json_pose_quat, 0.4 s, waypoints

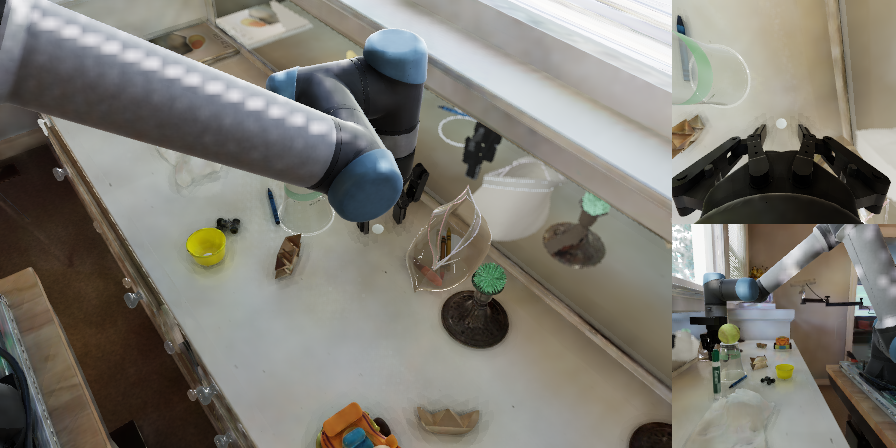R 623 -56 32, 0 0 -100, 97 -25 0, 50. Camera 235 -464 629, 40 55 -74, 81 -59 0
{"arm": {"position": [0.623, -0.056, 0.032], "rotation": [0.000, 0.792, 0.611, 0.001], "gripper": 0.050}}

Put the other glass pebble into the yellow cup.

{"arm": {"position": [0.622, -0.054, 0.022], "rotation": [0.000, 0.792, 0.611, 0.000]}}
